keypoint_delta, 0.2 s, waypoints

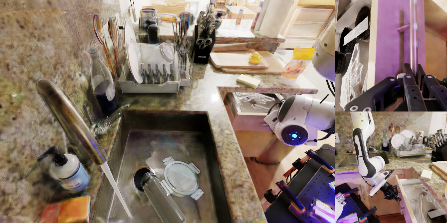R 587 605 550, 50 58 65, -1 75 -66, 12. Camera 669, 1 68 73, 100 -2 0

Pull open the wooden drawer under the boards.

R499490486503517485503499498
